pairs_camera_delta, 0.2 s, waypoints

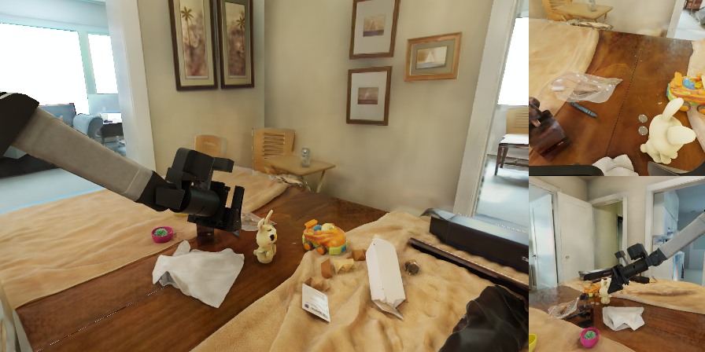R -96 119 739, 38 19 91, 90 13 -41, 74. Camera 437, 0 -96 -29

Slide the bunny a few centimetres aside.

position x=+30 y=+15 z=-13 rotation rx=+4.2 ry=+2.0 rz=-2.1
